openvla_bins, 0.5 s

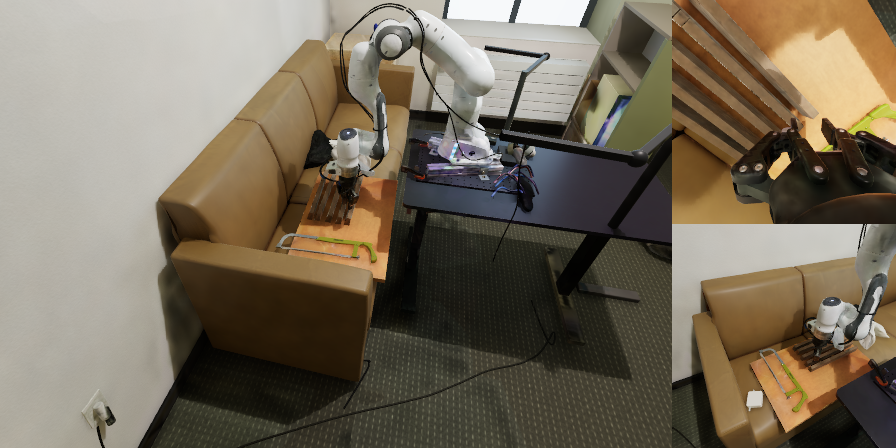R 51 -86 1633, 2 75 66, 55 54 -64, 41. Camera 1197, 0 -73 -68

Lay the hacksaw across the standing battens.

122 164 91 131 180 178 135
